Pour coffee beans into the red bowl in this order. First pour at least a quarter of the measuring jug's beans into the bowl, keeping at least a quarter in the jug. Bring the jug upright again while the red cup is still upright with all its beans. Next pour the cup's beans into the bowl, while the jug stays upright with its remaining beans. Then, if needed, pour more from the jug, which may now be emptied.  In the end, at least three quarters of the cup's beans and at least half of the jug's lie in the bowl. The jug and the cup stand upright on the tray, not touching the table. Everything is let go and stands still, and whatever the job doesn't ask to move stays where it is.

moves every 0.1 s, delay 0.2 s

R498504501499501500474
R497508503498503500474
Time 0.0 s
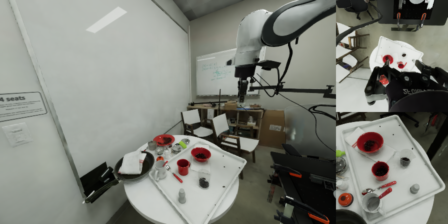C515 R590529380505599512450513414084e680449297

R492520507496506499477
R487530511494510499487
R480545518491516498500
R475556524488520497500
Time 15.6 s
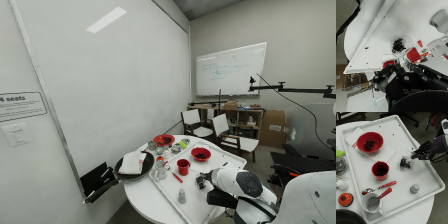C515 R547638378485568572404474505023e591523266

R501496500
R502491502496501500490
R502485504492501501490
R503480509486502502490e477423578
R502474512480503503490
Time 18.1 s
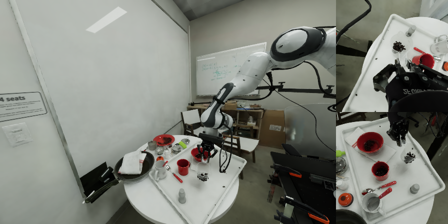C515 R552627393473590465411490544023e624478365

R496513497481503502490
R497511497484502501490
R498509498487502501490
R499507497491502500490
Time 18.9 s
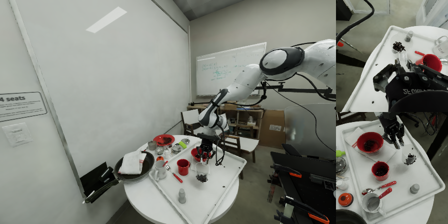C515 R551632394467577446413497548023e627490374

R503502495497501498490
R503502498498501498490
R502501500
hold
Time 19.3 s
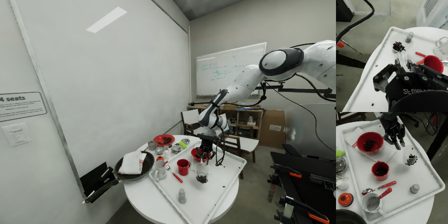C515 R551632393468576444413498549023e627490375

hold
hold
hold
hold
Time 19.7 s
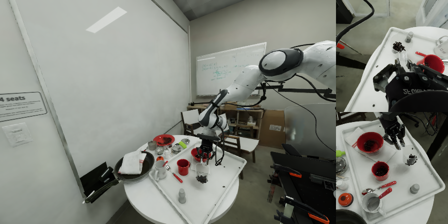C515 R551632393467576444413499550023e627491375

hold
hold
hold
hold
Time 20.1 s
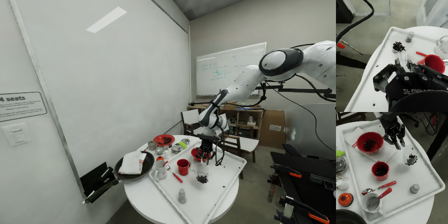C515 R551632393468576444413500549023e627491375

R502498506502500499490
R504495513504500498490
R511488532511500494490
R517481549518500491490
R524473567526500487490
R525465577531500484490
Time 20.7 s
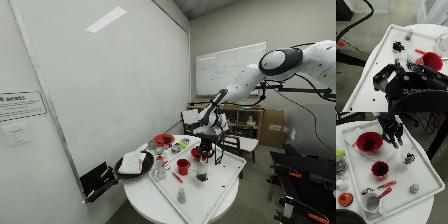C515 R552632398470579447413500549023e627490374

R525463580535499483490
R524464581536499483490
R523470579536499483490
R523475578536499483490
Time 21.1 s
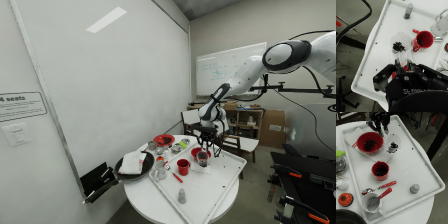C515 R562623425487596477412499548023e623483367

R521482577535499484490
R519486576535499484490e465514480
R513492567535499485490
R508499558535498485490
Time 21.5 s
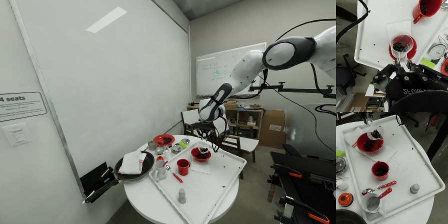C515 R569617445504600508412499548023e615481360

R498503535533498486490
R489504516532497486490
R482500500531496487490
R480496490530496488490
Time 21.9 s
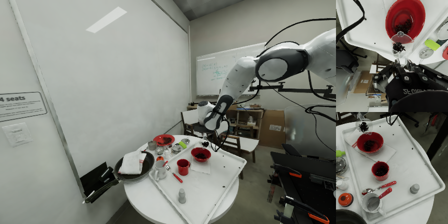C515 R575616460521590539412499548023e603488352

R482492486527496490490
R485488487525496491490
R488486490523496492490
R490485492521496492490
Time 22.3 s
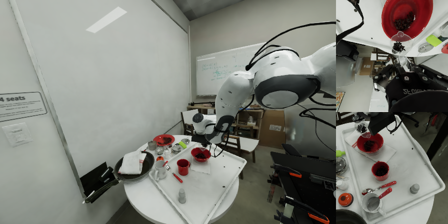C515 R570618455532573561412499547023e586502333

R493486497515497495490
R495486500510498496490
R499486506503498500490
R501486511497499503490
